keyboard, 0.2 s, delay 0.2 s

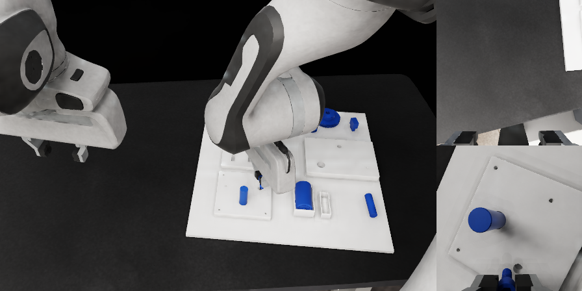R 85 656 560, 4 98 -17, -35 17 92, 11. L -226 453 436, 0 100 0, 98 0 -18, 43. Camera 710, 0 71 70, 100 0 0

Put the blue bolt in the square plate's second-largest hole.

R> x11
